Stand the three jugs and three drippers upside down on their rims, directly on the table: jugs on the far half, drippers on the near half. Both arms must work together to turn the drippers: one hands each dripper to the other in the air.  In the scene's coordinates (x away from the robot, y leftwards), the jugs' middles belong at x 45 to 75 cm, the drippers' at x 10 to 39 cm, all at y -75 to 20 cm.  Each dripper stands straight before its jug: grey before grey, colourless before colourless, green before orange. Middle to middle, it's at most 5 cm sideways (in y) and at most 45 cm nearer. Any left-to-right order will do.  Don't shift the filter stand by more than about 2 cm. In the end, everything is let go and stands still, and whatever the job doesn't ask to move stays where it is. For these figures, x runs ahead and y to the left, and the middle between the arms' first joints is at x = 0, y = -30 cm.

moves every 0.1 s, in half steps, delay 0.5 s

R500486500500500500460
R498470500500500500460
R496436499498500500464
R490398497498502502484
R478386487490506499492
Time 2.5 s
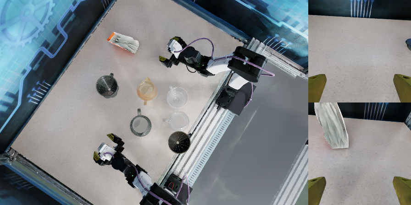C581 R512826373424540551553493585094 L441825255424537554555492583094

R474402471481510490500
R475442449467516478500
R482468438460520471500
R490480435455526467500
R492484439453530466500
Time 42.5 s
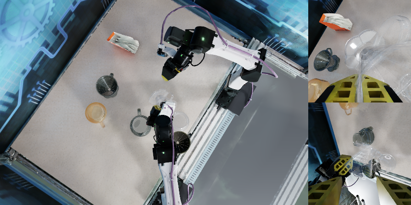C581 R513774319456571445552570549047 L506790294483557581592539491004

R516498466469500480500 L494416497544518525496
R516498468471500480500 L498416496541516523496
R516502470471500480500 L499414496541516523496
R517504474475500481500 L502416498537514519496
R516508480480498482500 L502420498532510514496
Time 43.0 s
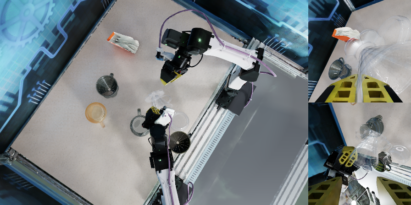C581 R512773313459565436556574539047 L503789292484542589584554489004

R516510482482498482500 L502422500530508512496
R516512484484498484500 L502426498527506509496
R516510484484498484500 L502428498525506509496
R516510486486498486500 L501430496525506509496
R513510490490500487500 L502438498523504507496
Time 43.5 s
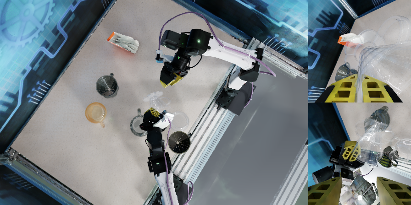C581 R512771310460561431558575532047 L501788291487533593578561489004

R509508495495500491500 L502456500517504506496
R506504497497500494500 L500480502508502503496
R504502499
hold
L500506500
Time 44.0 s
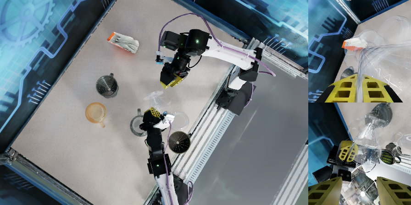C581 R513772308462558428560575529047 L501783291488526596576564492004

L500506500
L500506500
L500506500
L500506500
L500506500
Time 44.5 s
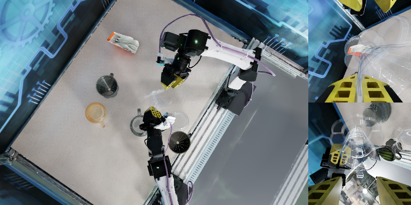C581 R514772308465558426563573527047 L502778291489520597575566495004

L500506500
L500506500
L500504500
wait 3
R501502496501500504500
R503502490501502506500
R505502475502502512500
R504492465505504522500
R498478472506504528500
R487478479506504528500
R476484489507506523500
R474494487506504517500
R476492489506504517500
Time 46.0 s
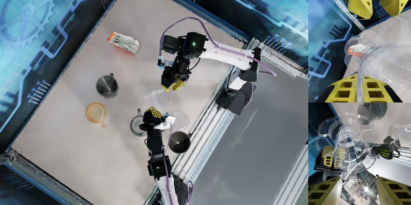C581 R516777305468558425567570526047 L502778291489520597575566495004

R481486490507504519500
R481486492507504519500
R483486492507504519500
R481484494507504519500
R484482498507504519500
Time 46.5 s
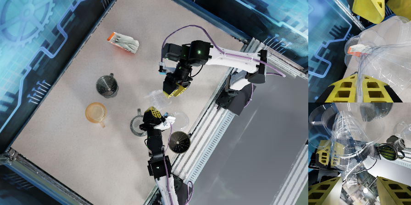C581 R517778299465556425564573525047 L502778291489520597575566495004

R486478502507504519500
R488476504506504517500
R490476503506504517500
R490476503506502517500
R490476503506502517500
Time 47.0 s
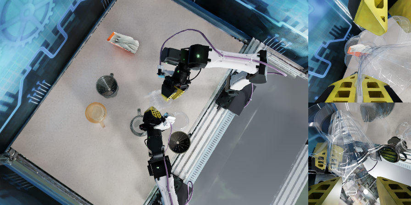C581 R515780297465556425563573525047 L502778291489520597575566495004

R492478503504502516500
R492484501504502512500
R494492501503500508500
R496498501
hold
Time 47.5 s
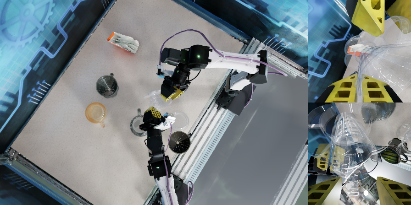C581 R514779297463556426562574525047 L502778291489520597575566494004

hold
hold
R498500500500500500460
R498500500500500500460
R498500500500500500473
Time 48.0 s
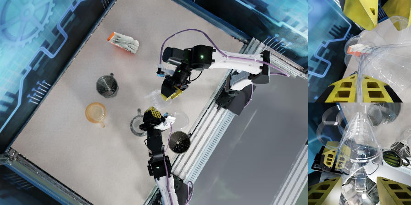C581 R514777297459555428558577526047 L502779291489520597575566494004

R498498498498500500487
R498498498498500500488
R498498498498500500488
L500500500500500500534
L500500500500500500534
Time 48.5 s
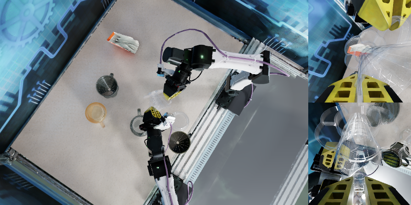C581 R514777298459556428558577527013 L501778291489520597575566495004

L500500500500500500524
hold
hold
hold
hold
L500500498
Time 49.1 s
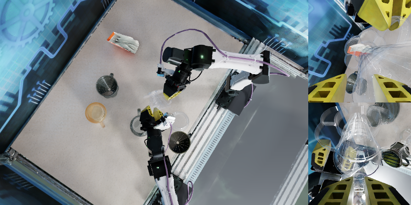C581 R513777298459556428558577526014 L501778291489520597575566495037

L501498494
L502492469
L505486447
R502502500502498502490 L508484420496500499500
R500506502504498503490 L508492408492500497500
R501516508513494510490 L503518429479500495500
R502528514523492519490 L500542452467502492500
R503542522534488526490 L493556477456502488500
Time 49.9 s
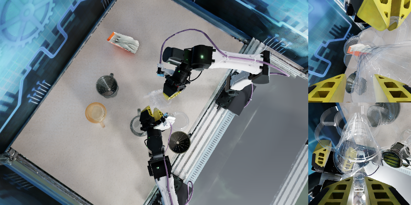C581 R513777298459556428558577526014 L502778290489520597575566495038

R504550530544488531490 L490544487456500488500
R504546534549486536490 L489534493458500489500
R502542534552486540490 L489536491458500489500
R503544536552486542490 L485540490458498489500
R501546536554486541490 L485540490458498487500
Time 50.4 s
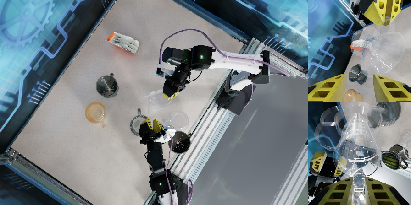C581 R513780298459557429554578532014 L500776278486528595576564493038

R497548539554486541490 L486542488458498487500
R493546539554486543490 L484542488456498490500
R491548541554488543490 L484542486456496490500
R491548541554488543490 L484544484456496490500
R489548542554488545490 L482546482456494490500
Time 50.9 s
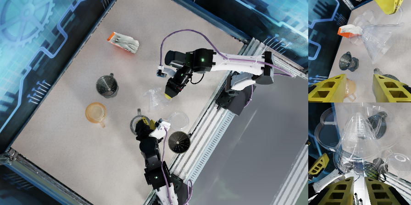C581 R514788302455565439538576552014 L497780279487548587580557481038

R485546542554488545490 L481548480454494490500
R484548544554488545490 L481548480454494490500
R480546545557488547490 L481550478454494490500
R480546545557488547490 L483552476454494490500
R478544545557488549490 L483552474454496490500
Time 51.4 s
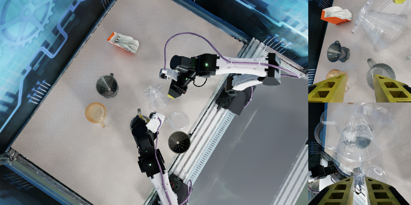C581 R515799306447569451518566573014 L493787281489568573584546470038

R476544545555488549490 L483554474454496490500
R476542545555488551490 L483554474452496488500
R474540546555490551490 L484554472452494488500
R472538548553490554490 L486554472452494488500
R467538545547494548490 L488554467452494488500
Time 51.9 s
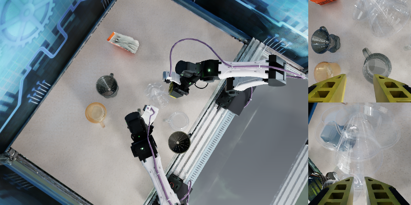C581 R517814311438569464497544590014 L488796283491585552587532463038

R467538541540498543490 L490550467454494488500
R466528537533502534490 L493540465460496489500
R470518534524504529490 L497532462464496490500
R470508530519506526490 L499526462466496490500
R476510529515508522490 L499524464470496490500
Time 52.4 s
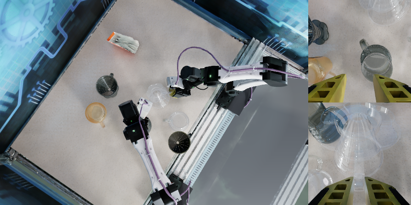C581 R518828313430565471480521596014 L484805284494594534589520460038

R483512528512510517490 L500522466473496491500
R487512528512510513490 L503520463473496491500
R493514527511510509490 L504516465475496491500
R497518527511510507490 L504516465477496491500
R501522526509512505490 L504516465477496491500
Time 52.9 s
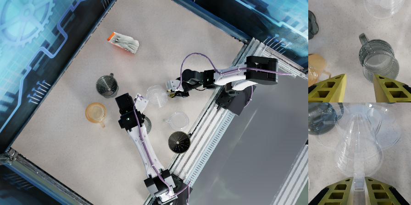C581 R516837315424560474474509596014 L481811285496598520590511459038

R503526526508512501490 L504516465475496491500
R507526525508512499490 L504514467477496493500
R511526525507512495490 L506512465479496493500
R513526525507512493490 L509508463481496492500
R515524524507512493490 L510506464481496492500
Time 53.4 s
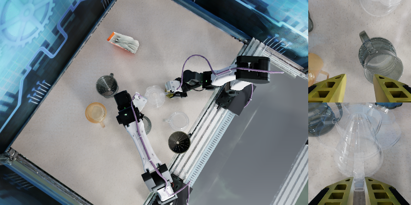C581 R513839315420555474473505596014 L480814285498599513591508459038

R515524524507512493490 L510506464481496492500
R515526524507512493490 L508506465483496492500
R515524524507512493490 L508506469485496494500
R513524523505510491490 L507504473487498494500
R513522521505510491490 L508504481489498495500
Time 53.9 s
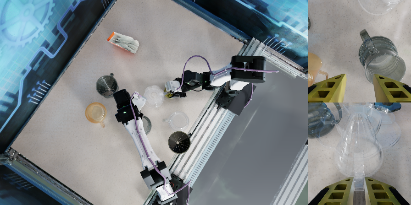C581 R512839315419552475472504596014 L480815285498599511591506459038

R512522517503508490490 L505502489494500497500
R513522508503504490490 L501500496
R513522506501502490490
R513520504501502490490
R512520502501502490490
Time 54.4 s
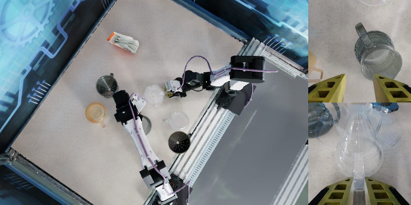C581 R513839316417551477474502597014 L480816282500600505592501460038

R514520500501500490490
R514520500501500490490
R506504499499500496536 L498508502
R498488500500500500536 L498516502502498502500
R496468499501498504526 L498534500
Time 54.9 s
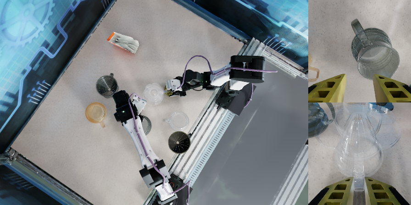C581 R512839318417551479476501597014 L481816281502600502592499460038

R479430493498496516500 L496552501
R479406493499494522500 L498562500
R483398494499494522500 L495558507506498503500
R494402497497492521500 L495552511506498503500
R504406498497492521500 L496544513508498503500
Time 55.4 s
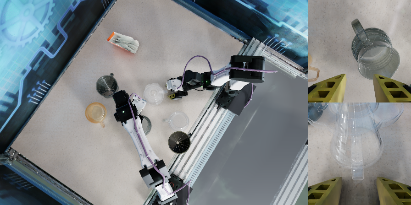C581 R516844319421559482479502598048 L481817281502600502592499460038

R499414492496490519500 L496534513506498503500
R496424482496486519500 L497532508506498503500
R487438477496484517500 L499524506
R479438479495486521500 L501522504
R469434480495486525500 L501514504
